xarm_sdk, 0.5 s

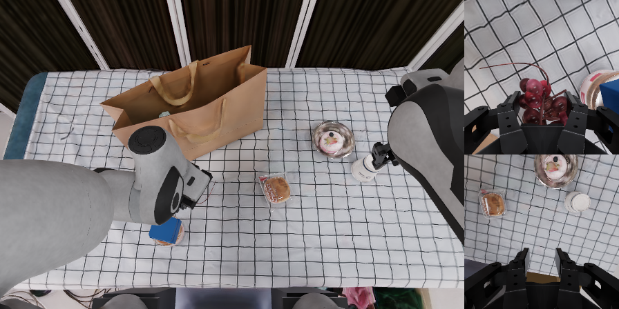R 338 -356 311, -5 2 -100, 20 -98 -3, 34. L 325 91 70, -8 -9 -99, -87 50 2, 54. Camera 131 -28 860, 37 -1 -93, -1 -100 0
right.set_servo_cartesian([338.1, -356.0, 310.7, -178.5, 2.7, 11.5])
right.set_gripper_position(344)
left.set_servo_cartesian([324.7, 90.8, 69.8, 178.8, -6.9, -119.7])
left.set_gripper_position(536)

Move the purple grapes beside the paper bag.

right.set_servo_cartesian([338.2, -356.0, 310.6, -178.5, 2.8, 11.5])
left.set_servo_cartesian([349.7, 90.0, 50.9, 180.0, -5.2, -99.9])
left.set_gripper_position(135)
